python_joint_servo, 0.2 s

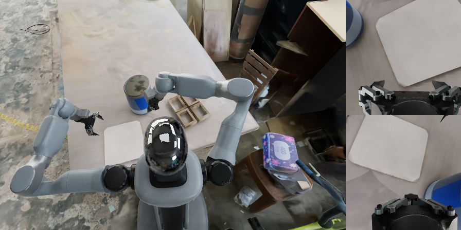R joints -121 -68 102 97 53 -31 -53, 427 105 972, 4 39 -92, 88 43 22, 0. L joints 136 0 -112 -99 -18 -4 85, 379 409 894, 9 -32 -94, -97 19 -15, 101. Camera -190 -9 1937, 52 -3 -86, -7 -100 -1
right.servo_j([-2.106, -1.182, 1.783, 1.686, 0.930, -0.543, -0.930])
right.gripper.move(0.000)
left.servo_j([2.377, 0.007, -1.957, -1.724, -0.312, -0.062, 1.478])
left.gripper.move(0.101)

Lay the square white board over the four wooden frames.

right.servo_j([-2.128, -1.209, 1.775, 1.719, 0.974, -0.616, -0.876])
left.servo_j([2.400, -0.029, -1.932, -1.752, -0.299, -0.036, 1.462])
